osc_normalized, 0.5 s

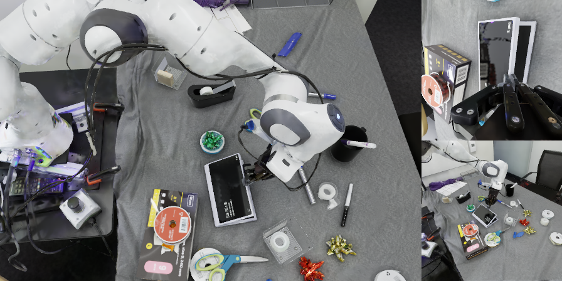R 580 -184 75, -50 -6 -87, 86 9 -50, 6. Camera 448 -536 1046, 3 45 -89, 100 -7 0

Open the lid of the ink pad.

[-0.096, -0.012, 0.102, 0.029, -0.263, 0.001, 0.99]
